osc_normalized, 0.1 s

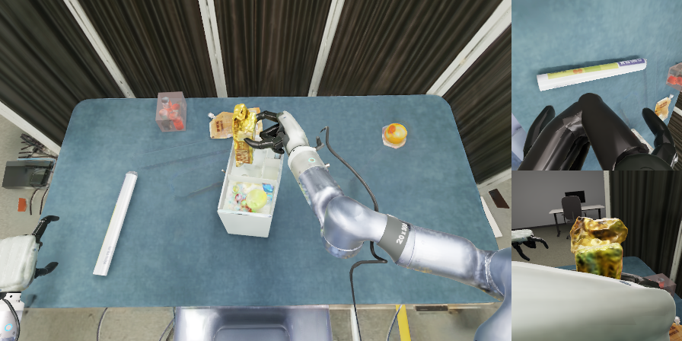R 526 3 329, 13 98 -12, 99 -14 -8, 36, tips -20 102 109, -42 133 131, -36 79 73, -54 75 74, -70 76 61. L 309 455 193, 41 -24 -88, 89 -8 44, 98, tips 25 77 129, 39 163 131, 40 84 70, 54 79 61, 67 79 52. Camera 203 -17 854, 40 1 -91, 1 -100 0

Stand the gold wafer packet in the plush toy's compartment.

[0.000, 0.001, -0.016, 0.000, 0.000, 0.000, 1.00, 0.000, 0.000, 0.000, 0.000, 0.000, 0.000, 0.000, 0.000, 0.000, 0.000, 0.000, 0.000, 0.000, 0.000, 0.000, 0.000, 0.000, 0.000, 0.000, 0.000, 0.000, -1.00, 0.000, 0.000, 0.000, 0.000, 0.000, 0.000, 0.000, 0.000, 0.000, 0.000, 0.000, 0.000, 0.000, 0.000, 0.000]
